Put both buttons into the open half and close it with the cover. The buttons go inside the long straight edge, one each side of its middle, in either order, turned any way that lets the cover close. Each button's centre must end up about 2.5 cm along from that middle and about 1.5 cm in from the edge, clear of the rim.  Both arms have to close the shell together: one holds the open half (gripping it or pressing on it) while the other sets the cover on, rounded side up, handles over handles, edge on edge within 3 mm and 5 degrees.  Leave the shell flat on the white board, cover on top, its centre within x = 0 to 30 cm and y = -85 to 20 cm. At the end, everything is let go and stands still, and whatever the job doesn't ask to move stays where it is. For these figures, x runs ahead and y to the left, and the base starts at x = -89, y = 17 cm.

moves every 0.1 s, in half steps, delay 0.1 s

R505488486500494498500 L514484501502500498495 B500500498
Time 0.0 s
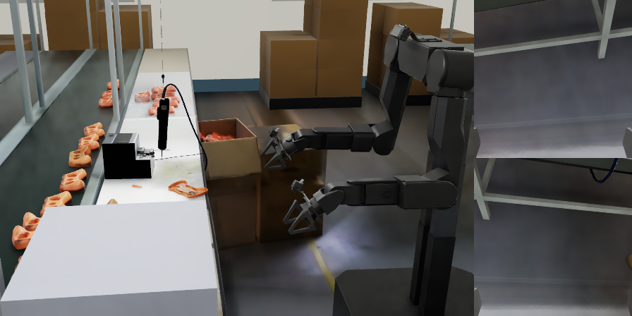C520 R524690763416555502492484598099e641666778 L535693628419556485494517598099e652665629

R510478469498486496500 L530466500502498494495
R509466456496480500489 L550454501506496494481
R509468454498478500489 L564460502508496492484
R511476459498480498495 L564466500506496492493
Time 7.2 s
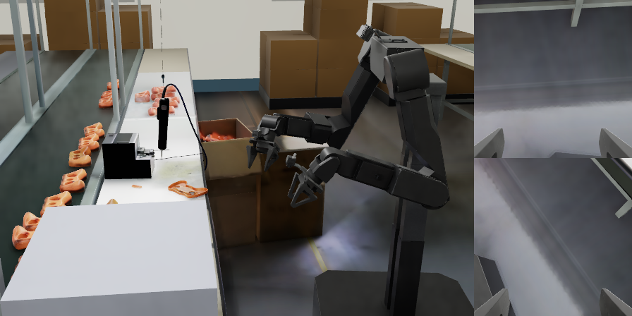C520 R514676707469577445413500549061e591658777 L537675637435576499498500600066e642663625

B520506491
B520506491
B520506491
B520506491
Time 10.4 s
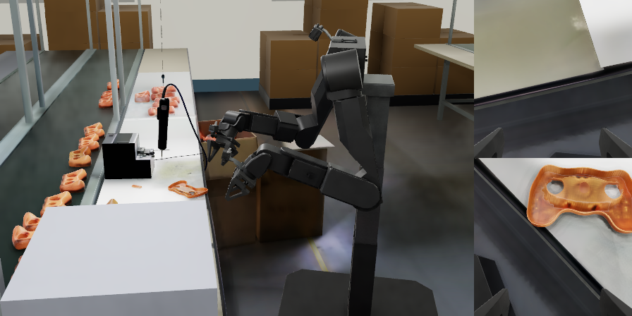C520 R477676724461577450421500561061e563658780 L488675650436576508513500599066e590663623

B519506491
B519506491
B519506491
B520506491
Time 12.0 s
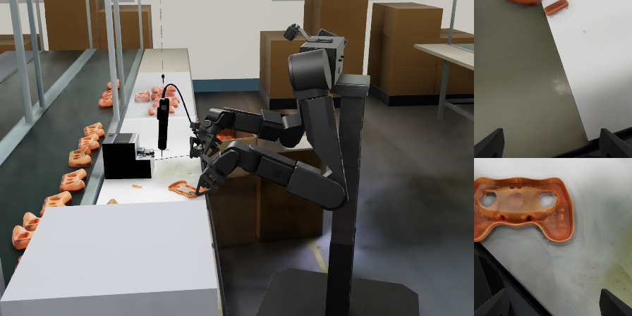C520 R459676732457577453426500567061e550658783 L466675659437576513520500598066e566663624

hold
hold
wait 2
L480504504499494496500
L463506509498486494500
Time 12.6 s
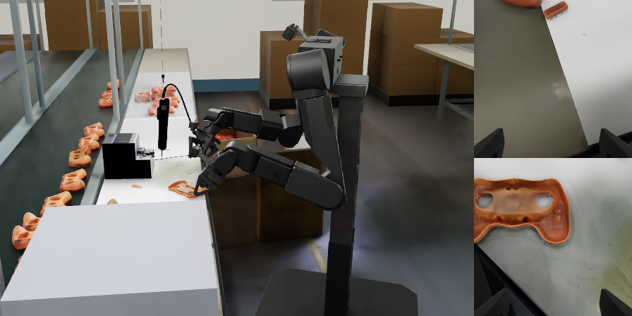C520 R459676733457577453426500567061e549658783 L465675658437577512519500598066e564664625

L433506521502478493500
L428514531502476487500
L442516529503484489500
L444516529504484491500
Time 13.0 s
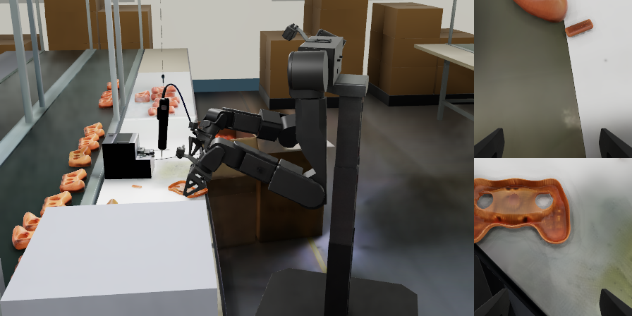C520 R459676733457577453426500567061e549658783 L452675660441580502502499600066e550667636

L439522520500478485500
L439520533504482486500
L432514530503482489500
L438526524502478487500
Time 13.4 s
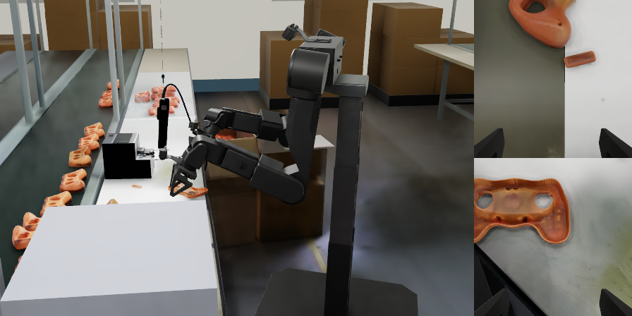C520 R459676733457577453426500567061e549658783 L443678662447584494487500599066e538668645

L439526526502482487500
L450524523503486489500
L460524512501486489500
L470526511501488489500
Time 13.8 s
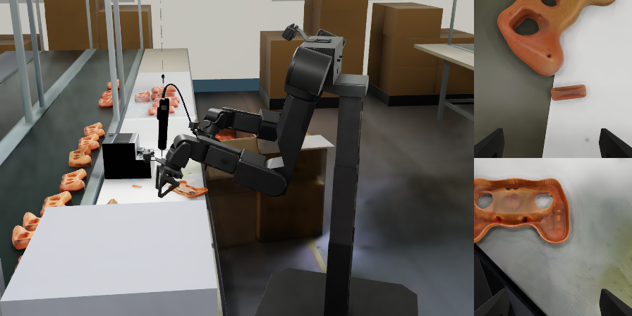C520 R459676733457577453426500567061e549658783 L432681665454588488475499597066e526666654

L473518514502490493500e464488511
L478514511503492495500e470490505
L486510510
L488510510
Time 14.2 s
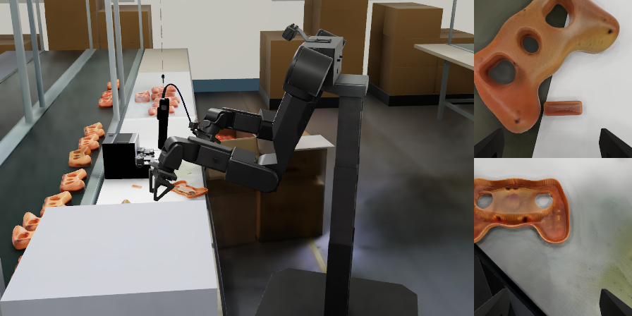C520 R459676733457577453426500567061e549658783 L428684667459590487467499594066e520664657

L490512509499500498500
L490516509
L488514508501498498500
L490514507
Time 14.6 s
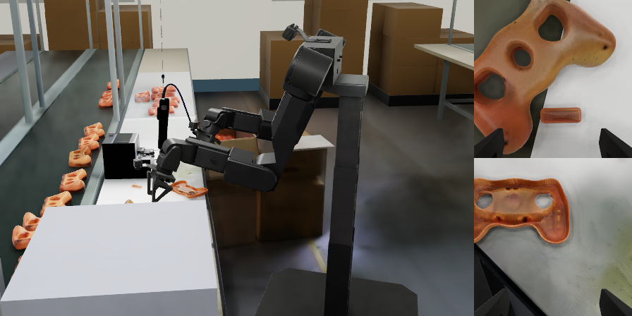C520 R459676733457577453426500567061e549658783 L427686667459590486466500594066e519663657

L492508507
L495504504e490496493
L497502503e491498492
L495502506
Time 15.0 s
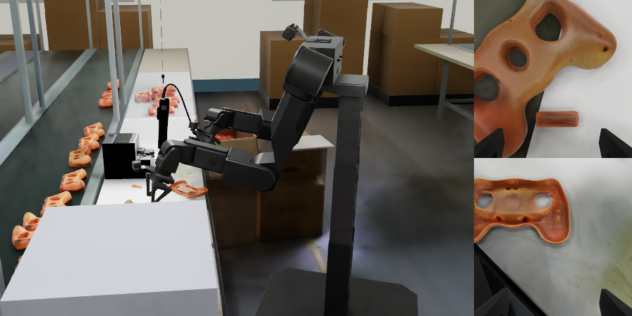C520 R459676733457577453426500567061e549658783 L426687668460591487465498594066e518663657

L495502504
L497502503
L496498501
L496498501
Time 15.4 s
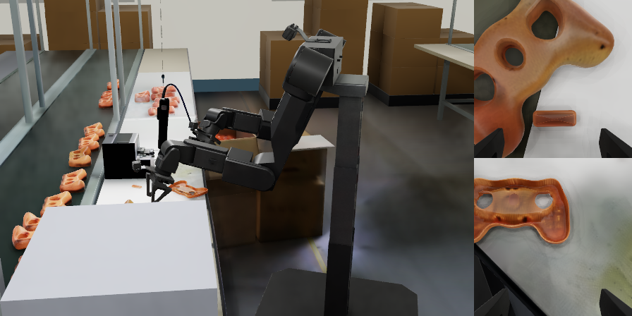C520 R459676733457577453426500567061e549658783 L426688668460591487466499594066e517663657

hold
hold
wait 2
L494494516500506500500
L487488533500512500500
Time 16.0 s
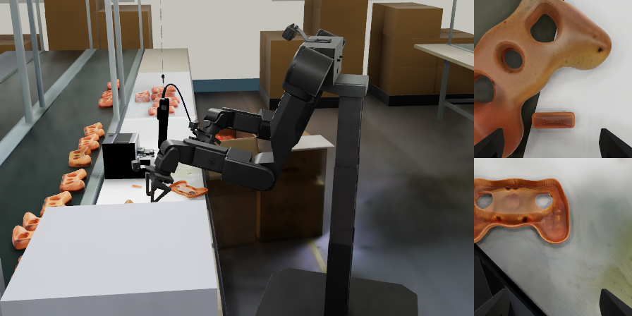C520 R459676733457577453426500567061e549658783 L425687669460591487467499594066e516662657

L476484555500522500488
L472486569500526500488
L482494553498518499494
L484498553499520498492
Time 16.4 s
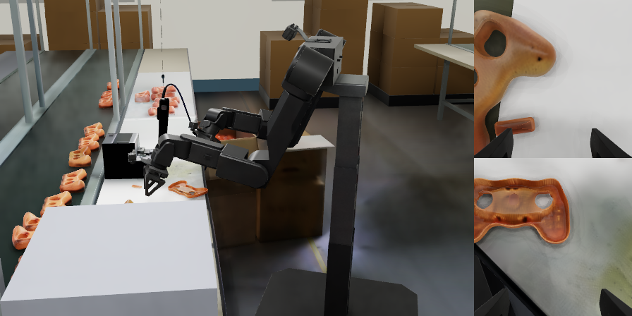C520 R459676733457577453426500567061e549658783 L420684678458590492480500598053e511660658

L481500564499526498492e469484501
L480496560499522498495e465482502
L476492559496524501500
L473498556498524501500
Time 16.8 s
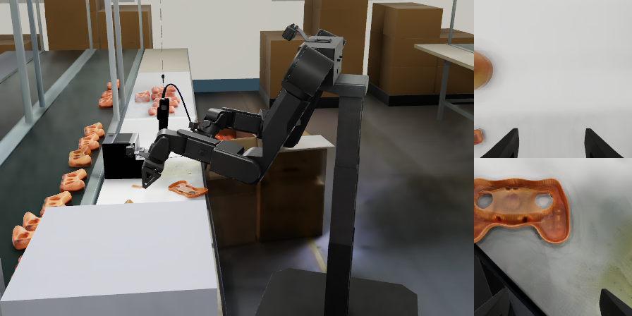C520 R459676733457577453426500567061e549658783 L417683691458591499496499600045e506657660

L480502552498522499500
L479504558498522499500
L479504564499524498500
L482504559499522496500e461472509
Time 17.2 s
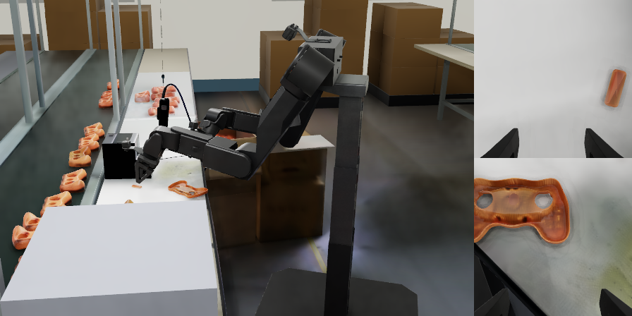C520 R459676733457577453426500567061e549658783 L411683701458591505515501599045e499653662

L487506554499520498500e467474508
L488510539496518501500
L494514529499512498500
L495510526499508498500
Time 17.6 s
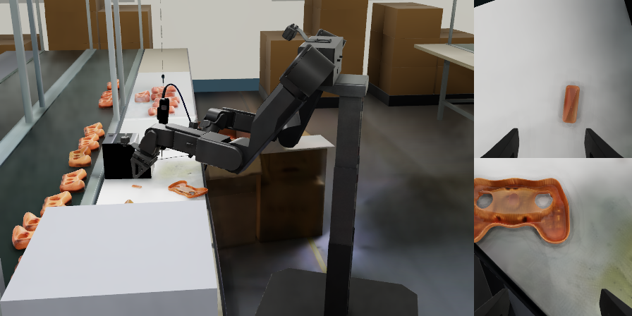C520 R459676733457577453426500567061e550658783 L408683710459591510526501597045e494649664

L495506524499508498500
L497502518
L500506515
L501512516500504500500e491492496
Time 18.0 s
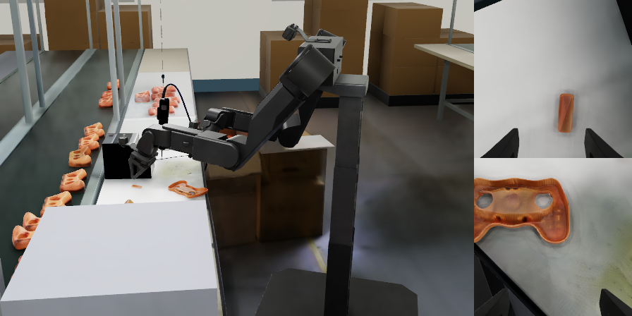C520 R459676733457577453426500567061e550658783 L406684712460591511529502596045e491646664

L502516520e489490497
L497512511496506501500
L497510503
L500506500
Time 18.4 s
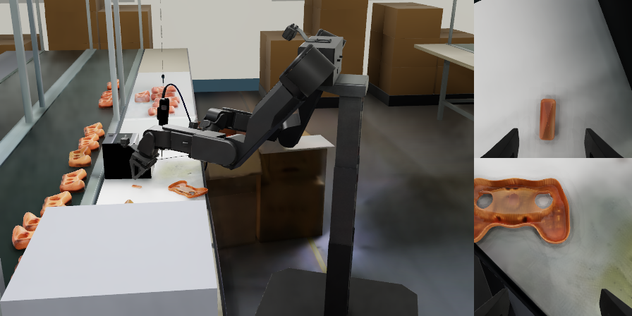C520 R459676733457577453426500567061e549658783 L407686716460591513532501595045e490645665

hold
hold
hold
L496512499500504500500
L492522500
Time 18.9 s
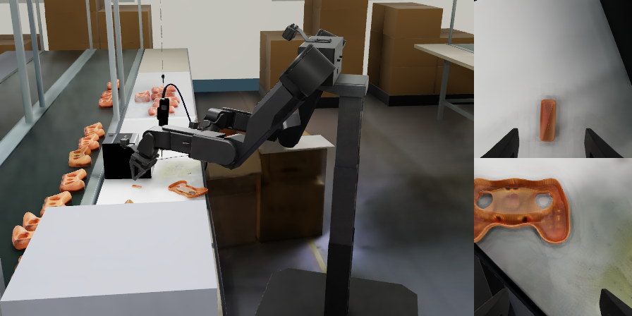C520 R459676733457577453426500567061e549658783 L407687717460591513533501594045e490645665

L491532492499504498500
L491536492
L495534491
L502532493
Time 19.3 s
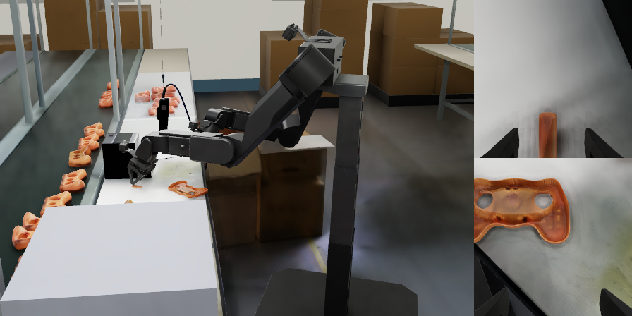C520 R459676733457577453426500567061e549658783 L405692717460591515536501593045e488644665

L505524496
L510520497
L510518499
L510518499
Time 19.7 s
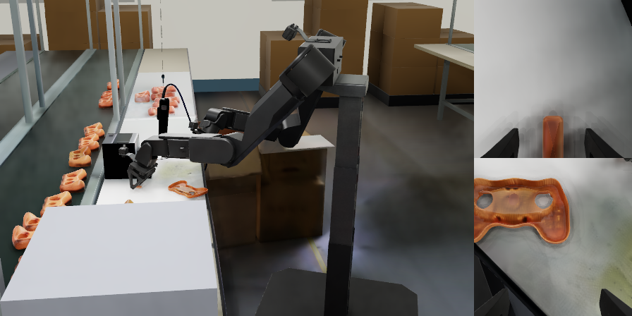C520 R459676733457577453426500567061e549658783 L405695716460591514536501593045e488643665

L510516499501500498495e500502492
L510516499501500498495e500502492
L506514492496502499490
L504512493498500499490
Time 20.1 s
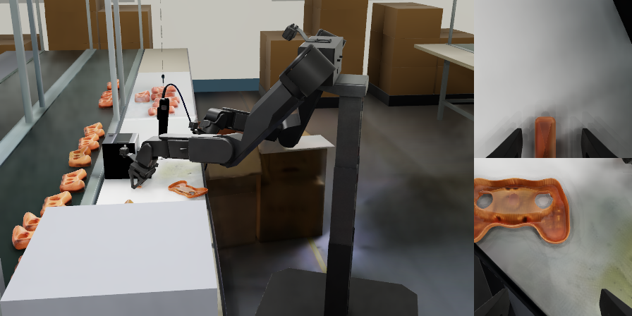C520 R459676733457577453426500567061e549658783 L405696717460590516537499593039e488643664

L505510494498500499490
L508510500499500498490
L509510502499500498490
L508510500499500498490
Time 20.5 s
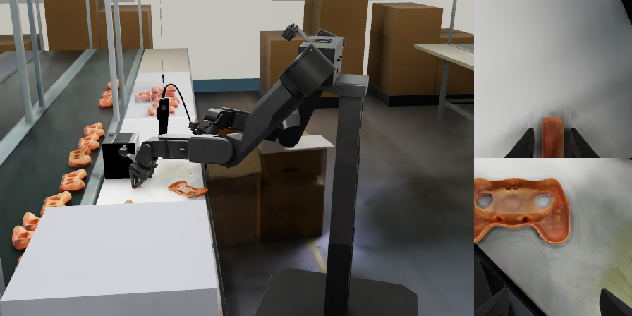C520 R459676733457577453426500567061e549658783 L405696716460590516536500593022e488643664

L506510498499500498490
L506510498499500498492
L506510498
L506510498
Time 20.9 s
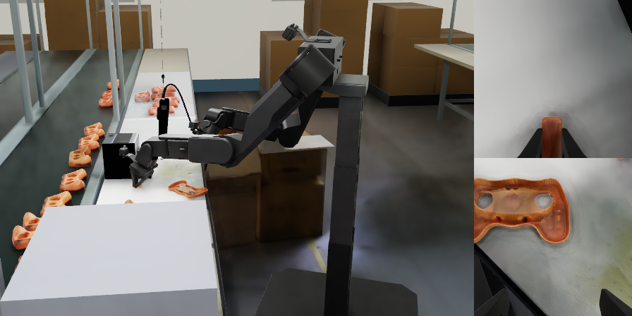C520 R459676733457577453426500567061e549658783 L405696716460590516537500593013e488643664

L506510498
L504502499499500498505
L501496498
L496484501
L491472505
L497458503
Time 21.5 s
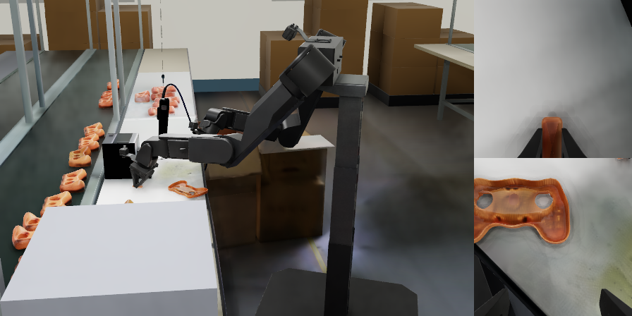C520 R459676733457577453426500567061e549658783 L406696716462591515536500593013e488643664

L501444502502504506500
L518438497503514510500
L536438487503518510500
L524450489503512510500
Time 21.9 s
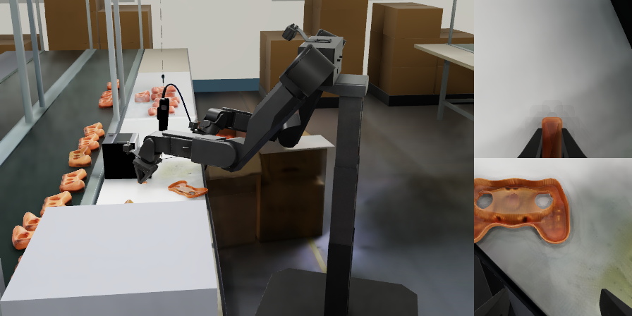C520 R459676733457577453426500567061e549658783 L411691715465592516541499591013e491646660

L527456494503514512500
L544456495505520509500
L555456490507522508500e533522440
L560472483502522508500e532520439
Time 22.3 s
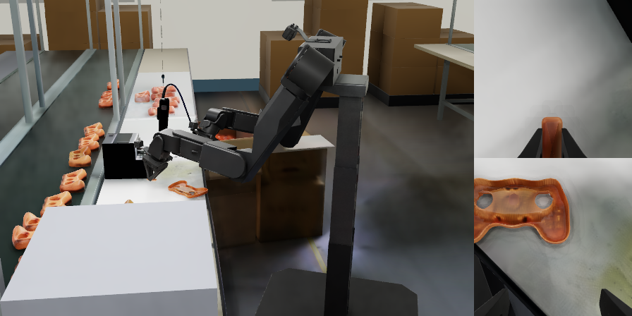C520 R459676733457577453426500567061e549658783 L422687712466592521550499586013e498652652

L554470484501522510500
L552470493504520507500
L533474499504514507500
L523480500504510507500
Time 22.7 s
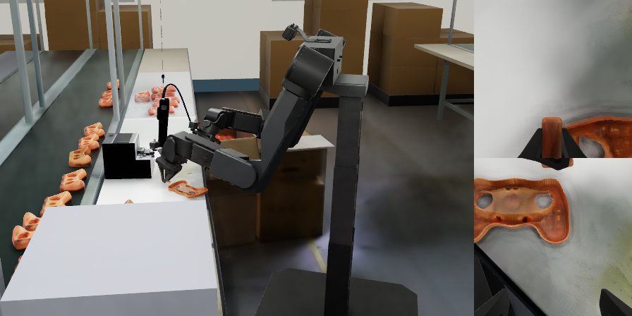C520 R459676733457577453426500567061e549658783 L435687707469592524561500579013e506656641

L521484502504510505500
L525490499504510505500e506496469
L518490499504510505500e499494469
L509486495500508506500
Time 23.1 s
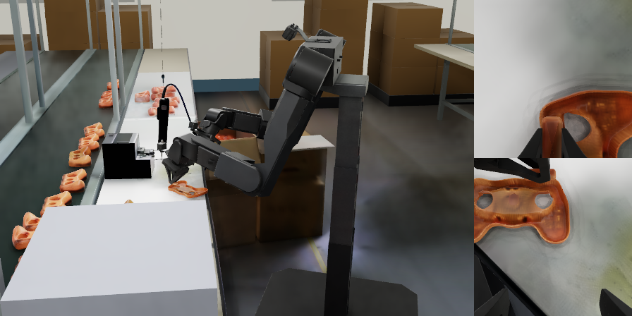C520 R459676733457577453426500567061e549658783 L440689706470592527565499576013e509657638

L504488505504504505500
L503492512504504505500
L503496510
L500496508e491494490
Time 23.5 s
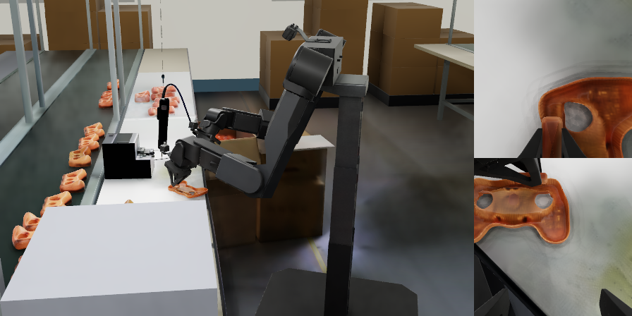C520 R459676733457577453426500567061e549658783 L442690706470591527566500575013e510657635

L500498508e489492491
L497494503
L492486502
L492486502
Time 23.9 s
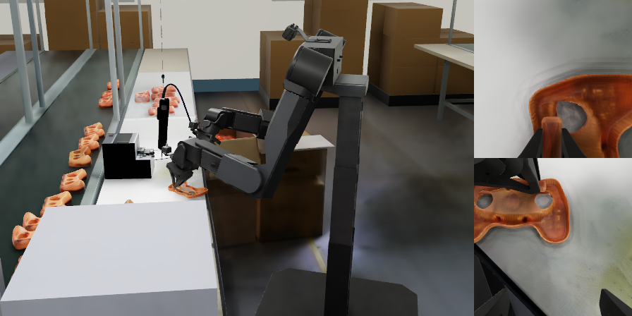C520 R459676733457577453426500567061e549658783 L443692706469591527567500574013e509657634

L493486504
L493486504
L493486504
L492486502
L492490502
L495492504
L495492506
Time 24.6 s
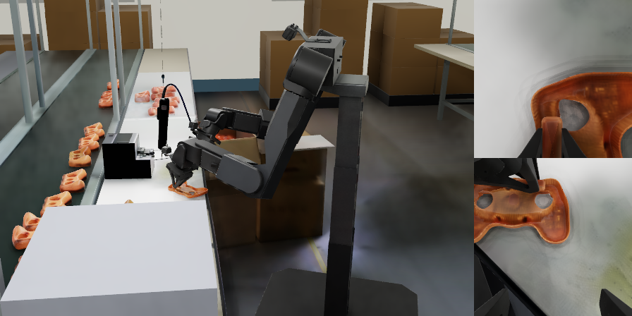C520 R459676733457577453426500567061e549658783 L443692706469591527567500574013e509657634

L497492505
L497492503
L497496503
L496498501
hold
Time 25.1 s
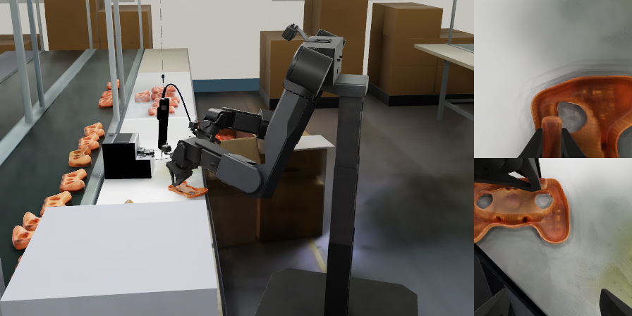C520 R459676733457577453426500567061e549658783 L442691706469591528567501574013e509657634

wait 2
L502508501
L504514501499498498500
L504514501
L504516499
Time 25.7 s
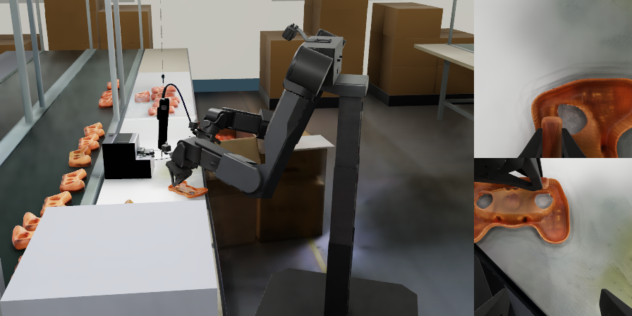C520 R459676733457577453426500567061e549658783 L442691707468590528567501574013e509656634

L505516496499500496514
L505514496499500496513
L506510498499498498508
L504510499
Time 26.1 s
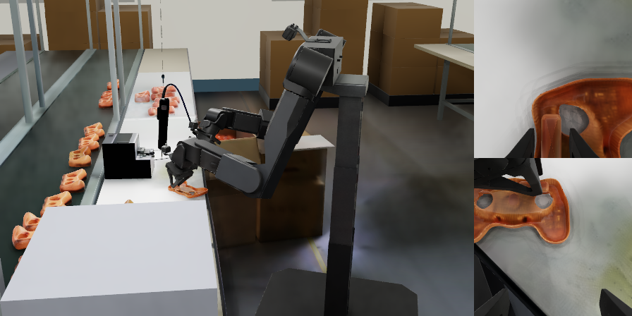C520 R459676733457577453426500567061e549658783 L442691706469591528567500574024e509656634

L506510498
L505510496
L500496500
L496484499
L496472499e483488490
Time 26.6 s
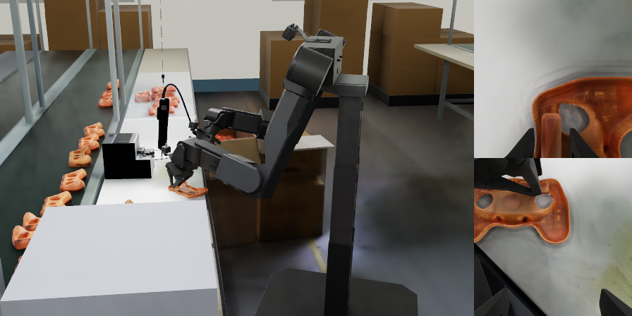C520 R459676733457577453426500567061e549658783 L442692706469591527567500574024e509656634

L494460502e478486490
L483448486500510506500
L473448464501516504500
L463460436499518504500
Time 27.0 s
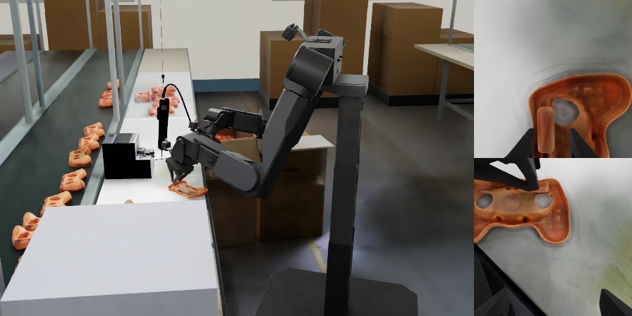C520 R459676733457577453426500567061e549658783 L443686706472591530570498571024e506654631

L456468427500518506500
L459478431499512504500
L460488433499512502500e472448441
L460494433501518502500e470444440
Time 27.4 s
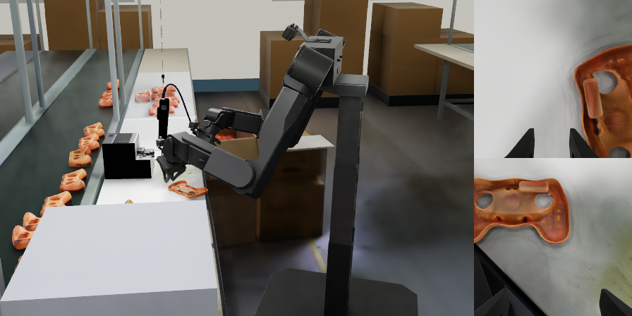C520 R459676733457577453426500567061e549658783 L437681694476590536581497559024e501645618

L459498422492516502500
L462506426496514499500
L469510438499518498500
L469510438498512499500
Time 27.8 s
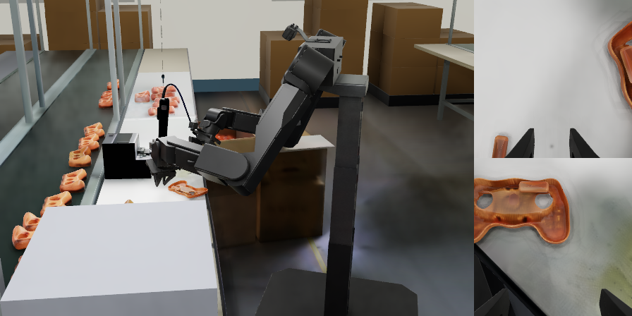C520 R459676733457577453426500567061e549658783 L431681683480590538588500547024e497637610

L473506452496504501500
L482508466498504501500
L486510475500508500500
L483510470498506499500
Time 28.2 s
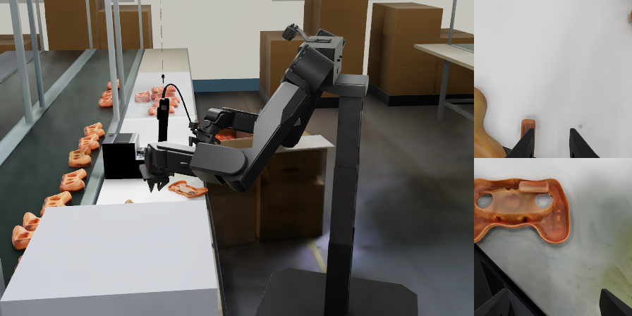C520 R459676733457577453426500567061e549658783 L428683675484590540592499539024e495632607

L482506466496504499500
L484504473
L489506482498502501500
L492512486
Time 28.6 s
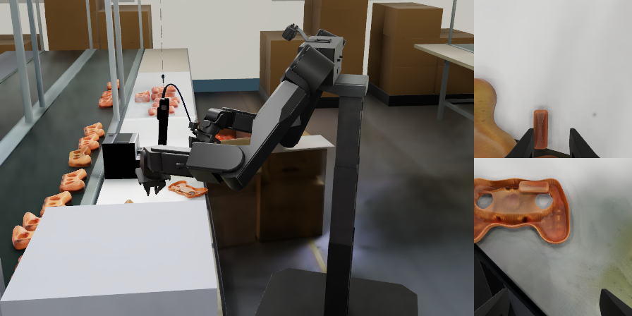C520 R459676733457577453426500567061e549658783 L426684671486591540593499536024e493630606

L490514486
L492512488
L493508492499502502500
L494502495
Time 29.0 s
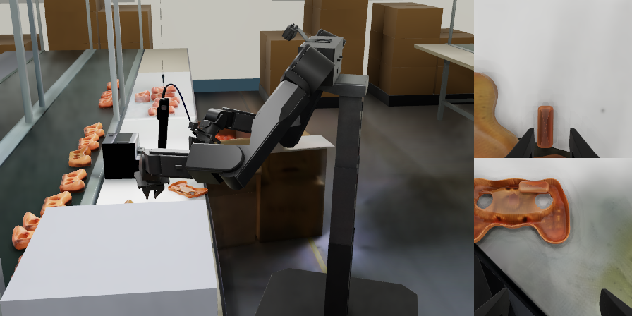C520 R459676733457577453426500567061e549658783 L426687670486591540593499536024e493630606

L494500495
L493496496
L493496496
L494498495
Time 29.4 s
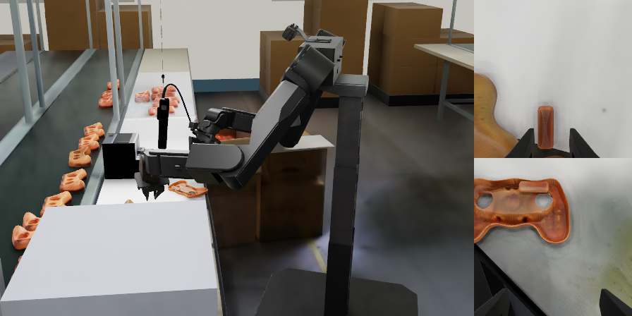C520 R459676733457577453426500567061e549658783 L425687670486591540594499535024e493630607

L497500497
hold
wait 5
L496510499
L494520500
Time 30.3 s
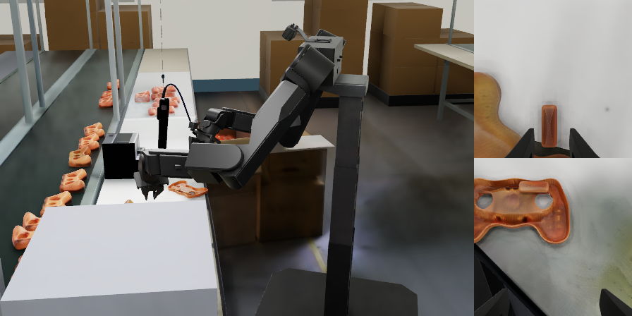C520 R459676733457577453426500567061e549658783 L424687669484591539594501535024e492630607

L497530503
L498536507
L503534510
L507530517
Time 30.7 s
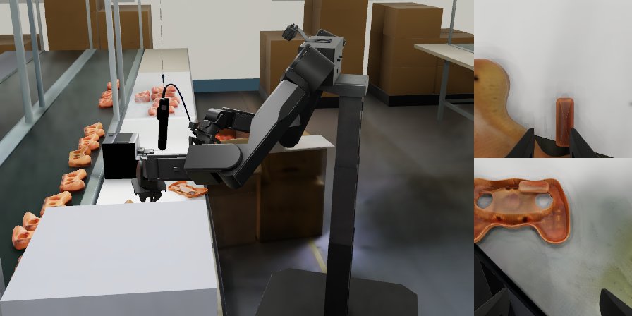C520 R459676733457577453426500567061e549658783 L423692667484591538593502536024e492629607

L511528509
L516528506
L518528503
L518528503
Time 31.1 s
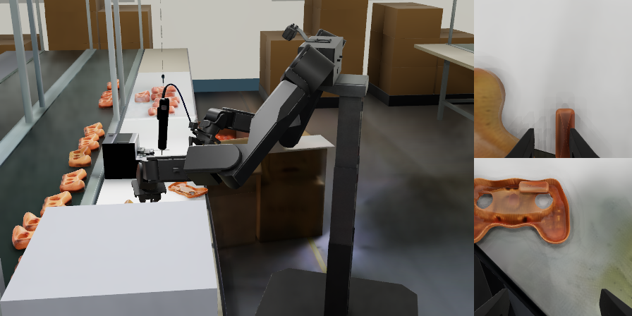C520 R459676733457577453426500567061e549658783 L422693668482590540594503535024e491630608

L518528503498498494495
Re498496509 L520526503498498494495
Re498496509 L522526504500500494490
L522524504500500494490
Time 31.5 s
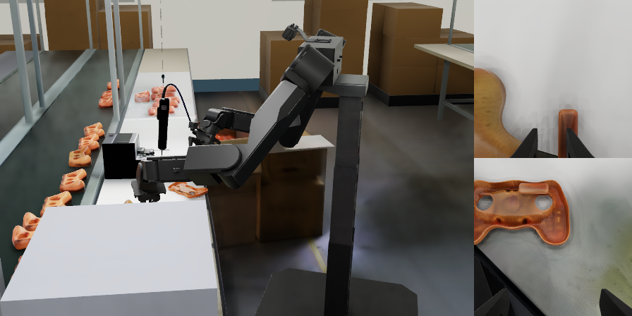C520 R459676732457577452426500567061e549658783 L422694668482590539593503536016e491630609

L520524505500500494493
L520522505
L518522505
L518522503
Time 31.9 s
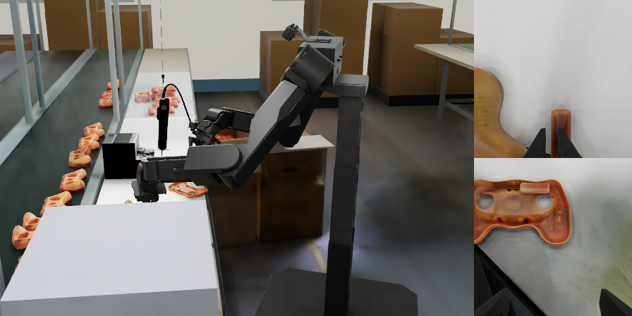C520 R459676732457577453426500567061e549657784 L422694668482590539593503536008e492630609

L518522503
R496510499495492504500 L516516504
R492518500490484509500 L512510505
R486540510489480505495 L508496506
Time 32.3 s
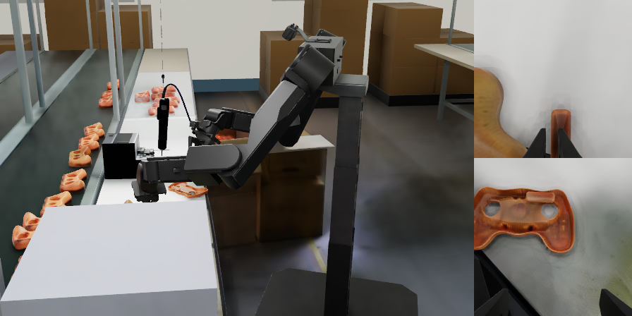C520 R458675730456572446421498561061e548656786 L422694668482590539593502536008e492630609

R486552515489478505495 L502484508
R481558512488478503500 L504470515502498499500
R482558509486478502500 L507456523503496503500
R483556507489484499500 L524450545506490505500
